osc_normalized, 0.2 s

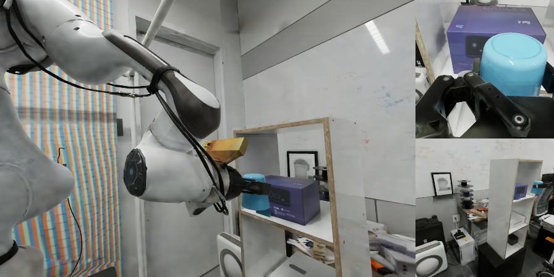R 512 -131 126, 95 15 -27, 15 -99 -1, 66. Camera 139 -447 254, 57 82 4, 82 -57 -6

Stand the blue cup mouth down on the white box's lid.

[-0.001, -0.005, -0.166, -0.004, -0.001, -0.003, 0.39]
